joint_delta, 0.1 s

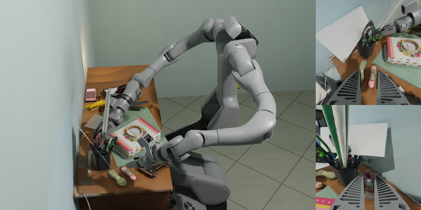R joints -41 -34 -69 -85 52 -11 2, 662 116 86, 60 71 -37, 76 -64 0, 26. L joints 116 72 -26 -103 -45 27 -47, 498 351 119, 53 -53 -67, -71 -71 0, 47. Camera 510 1569 1261, -9 -82 -56, -99 10 0

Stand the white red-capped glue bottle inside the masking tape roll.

R499501499504499503501474 L500500500500500500500501
